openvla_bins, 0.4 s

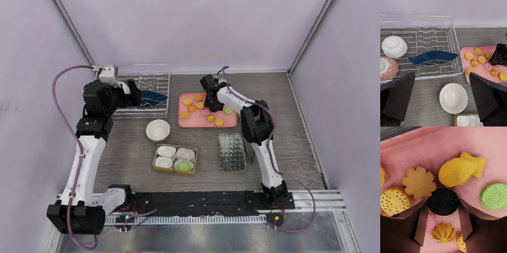R 129 -103 1126, 16 2 99, 96 23 -16, 45. L -240 -135 805, 17 -67 72, 98 3 -21, 90. Camera 944, -2 -50 -86

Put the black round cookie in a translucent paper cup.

126 111 87 125 130 127 94 128 128 128 128 128 128 255
